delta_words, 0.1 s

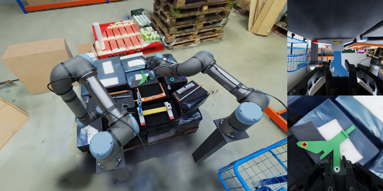R 54 1124 1119, -28 95 10, 41 3 91, 40. L -97 1056 644, 94 24 22, -23 -1 97, 52. Camera 1146, -1 79 61, 100 1 0

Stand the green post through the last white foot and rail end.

R left 2 down 3 near 1 tipaway 0 close 1 L right 0 open 1
